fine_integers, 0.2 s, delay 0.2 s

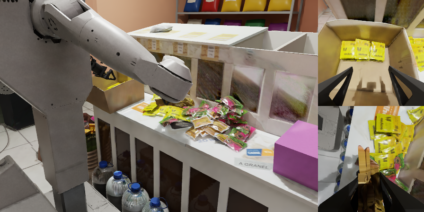R 479 -225 126, 23 31 -92, 92 25 31, 41. L 444 253 172, 79 1 -62, 1 -100 0, 89. Camera -385 -1064 534, 65 68 -34, 72 -69 0
47924,-22471,12630,-18215,-24826,-6175,4071,44379,25291,17187,-28212,-71,-13690,8935

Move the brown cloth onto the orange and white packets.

48597,-29174,11804,-19236,-24655,-6810,0,44379,25291,17187,-28212,-71,-13690,8935
